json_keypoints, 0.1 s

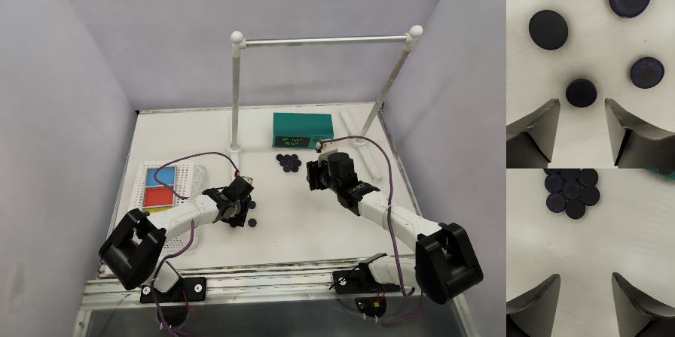R 339 -179 113, 77 24 -59, 30 -96 0, 50. L 220 112 38, 34 -12 -93, -33 -94 0, 41. Camera -112 48 926, 52 -1 -86, -4 -100 -1
{"right": {"points": [247.0, -207.6, 184.6, 329.0, -145.8, 113.3, 349.7, -212.7, 113.5]}, "left": {"points": [178.2, 126.0, 149.8, 209.4, 83.0, 37.9, 229.7, 141.0, 38.1]}}

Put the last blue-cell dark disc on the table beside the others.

{"right": {"points": [247.1, -207.5, 184.8, 329.1, -145.6, 113.6, 349.9, -212.8, 113.8]}, "left": {"points": [166.1, 132.6, 200.3, 196.3, 88.4, 88.6, 217.2, 146.5, 88.3]}}
